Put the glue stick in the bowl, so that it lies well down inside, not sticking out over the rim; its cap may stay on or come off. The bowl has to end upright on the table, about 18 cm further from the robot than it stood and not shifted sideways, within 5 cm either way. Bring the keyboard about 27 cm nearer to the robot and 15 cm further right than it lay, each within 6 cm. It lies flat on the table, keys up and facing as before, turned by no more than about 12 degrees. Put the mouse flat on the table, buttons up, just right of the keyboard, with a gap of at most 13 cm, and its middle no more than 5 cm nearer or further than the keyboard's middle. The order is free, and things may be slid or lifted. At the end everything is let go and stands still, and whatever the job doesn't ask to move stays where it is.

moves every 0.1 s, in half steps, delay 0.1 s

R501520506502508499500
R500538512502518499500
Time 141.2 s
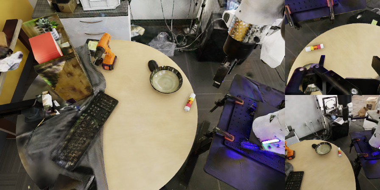C563 R566626327502598482436487424087e671535290

R501580525505538497500
R503612538507552496500
R505648549508568495500
R506670555510578494500
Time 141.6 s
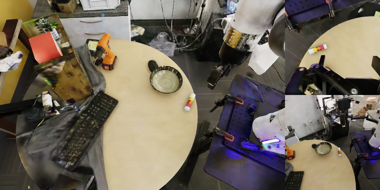C563 R566637330500599484424490436087e668534290

R506682555510586494500
R506686555509588492500
R503686554507590493500
R502686556507590493500
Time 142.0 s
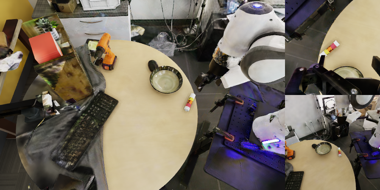C563 R567663338498600491404495471087e654531295

R500690557507590493500
R500694557506590491500
R498682553505582492500
R495672548503574493500
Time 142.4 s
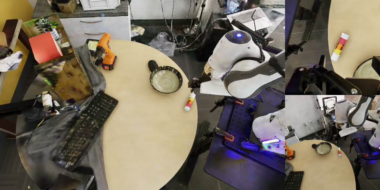C563 R569688346498600497401498515087e630532311

R490636544502558496500
R487608539504544495500
R485566526503526498500
R484534517503514498500
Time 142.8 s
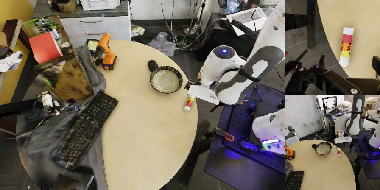C563 R570708351500600499410501543087e611542327

R487512513503508501500
R489500512
R492498510
R494498509
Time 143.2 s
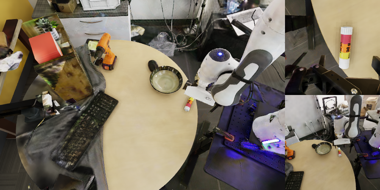C563 R569711352501600499412501547087e606545328

R495498508
R498500504
hold
hold
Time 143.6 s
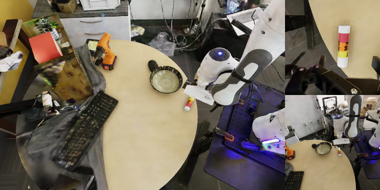C563 R568710353500600500412500548087e606545328

hold
R500522500
R501544502
R502572503
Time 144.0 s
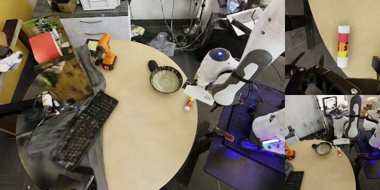C563 R568711353500600500412500548087e605546329

R501594506
R500594507
R500588507
R498570508
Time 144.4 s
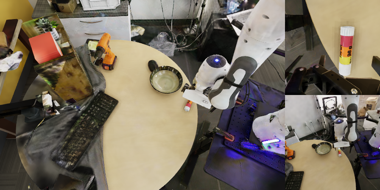C563 R569721353500600500412500548087e598554334

R497554507
R497538507
R497526507
R498514504500500500460
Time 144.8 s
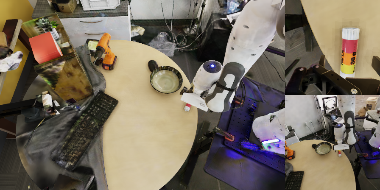C563 R569729353500600500412500547087e592561337

R498506504500500500460
R499502503500500500460
R499500503500500500460
R501500502500500500460
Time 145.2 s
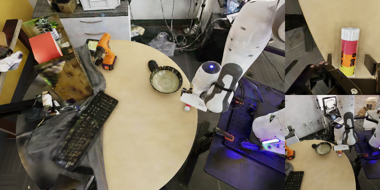C563 R568731354500600500412500547059e591562338

R501500502500500500460
R501500502500500500460
R501500502500500500464
R501500502500500500471
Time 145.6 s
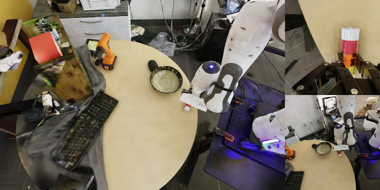C563 R568731354500600500412500547028e591562338

R501502502500500500471
R501500502500500500471
hold
hold
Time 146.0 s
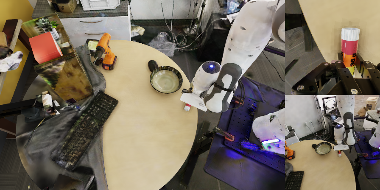C563 R569731354500600500412500548028e591562338

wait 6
R496478500
R492456503
R486412508
R485368514
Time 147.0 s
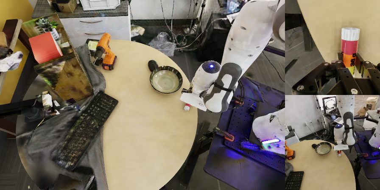C563 R568730355500600501412499548028e592561337

R479352520498496497490
R477346524498494497490
R481378526498468497490
R485412528498442497490
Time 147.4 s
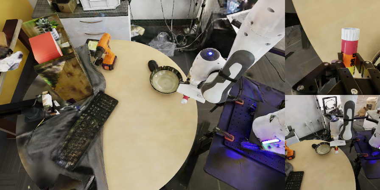C563 R561714359499600501411499545028e601550332

R477448538498418497490
R464470548500404496490
R451482561500398496490
R442490566501394494490
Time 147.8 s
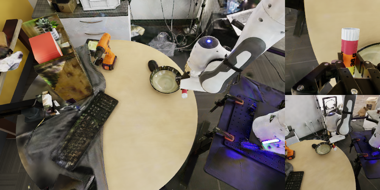C563 R555705364498600500400498508028e608545332

R437496570501394494490
R434502572500394493490
R434506572500394493490
R432506573500394493490
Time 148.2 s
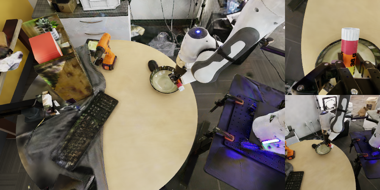C563 R545703374497600500410498456028e608548338

R441506567501404494490
R448506560501414494490
R462506549503434493490
R474504537503450493490
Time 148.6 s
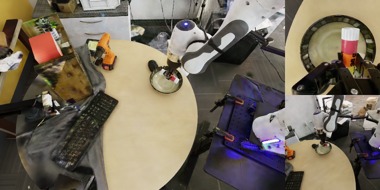C563 R536703382497600499440497420028e607553345

R487504525503470493490
R498502515503482493490
R505500511503490493490
R511500510502494492490
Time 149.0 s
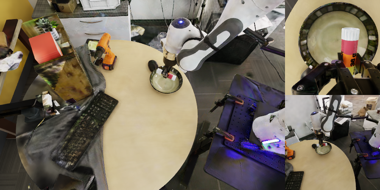C563 R532704385497600499453497412028e607556348

R511498510502496492490
R511498510503496493490
R508498509503498493490
R505498504
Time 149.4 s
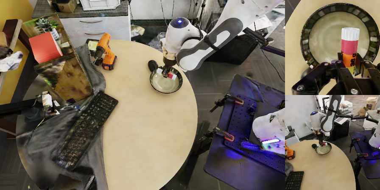C563 R533704386499600499455499411028e607556348

hold
hold
hold
hold
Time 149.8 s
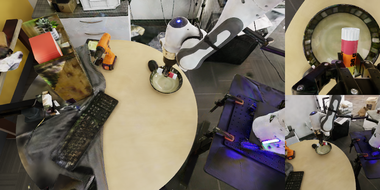C563 R534704386500600500455500411028e607556348

hold
hold
R500524500
R501548502
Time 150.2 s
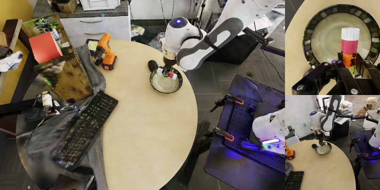C563 R534704386501600500454500411028e606557348

R502578503
R501598509
R497600514
R494592513503500505490
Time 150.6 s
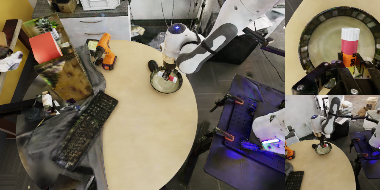C563 R535713385503600499454500411028e603562351

R491574515503500505490
R490560514503498505490
R490540514503498505490
R490526514506498506490
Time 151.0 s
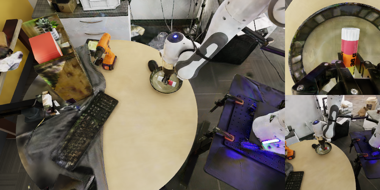C563 R536724385502600498454499411028e599569355

R491516512506500506490
R493508511505500504490
R494504509505500504520
R495502510505500504520
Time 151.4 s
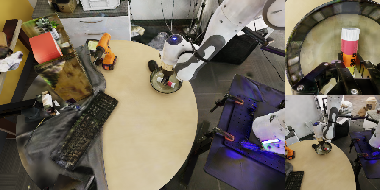C563 R535727386502600498455499411028e598572355

R496502509505500504520
R496502509505500504512
R499504506
hold
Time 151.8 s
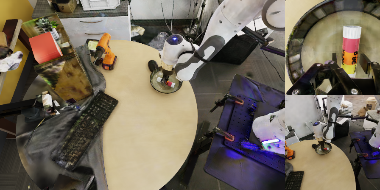C563 R534727387501600500455500411048e598572355

hold
hold
hold
R503498498
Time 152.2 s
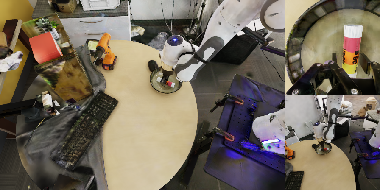C563 R534727387500600501455501411048e597572355

R503498498
R503498498
R502496499
R502496499
R502496499
R502496499
R502496499
R500496500
R501496502
R500496500
R500496500
R500496500
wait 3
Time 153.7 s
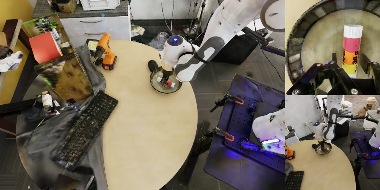C563 R534727387500600501455501411048e597571354

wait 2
R502476499
R502452499
R498416504
R497388507
R493394519496512498504
R489414528495524496500
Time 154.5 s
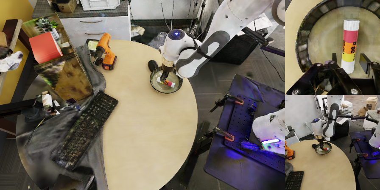C563 R533717389499600502454501411049e600566353

R474450556493550497515
R455482580494574499512
R435504608494590499521
R420522630494598499512
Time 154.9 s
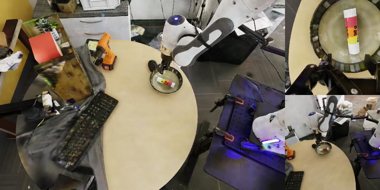C563 R530706398499600502433501426065e603562351

R416534623494590499519
R414542612494582499510
R427542583496562498511
R439538561496546498500
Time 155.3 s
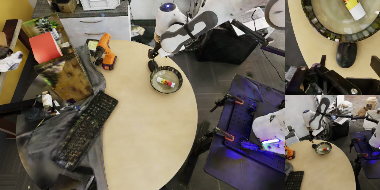C563 R523706415499600502407500463084e598570354

R454532536496528498500
R467528518496514498500
R476522508494506499500
R482520502494504499500
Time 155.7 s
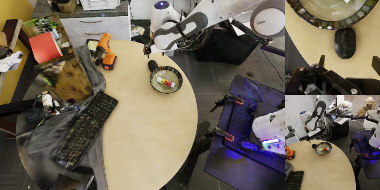C563 R518708421499600502403500477087e594577355

R486518500
R486518500
R487516501
R486510504
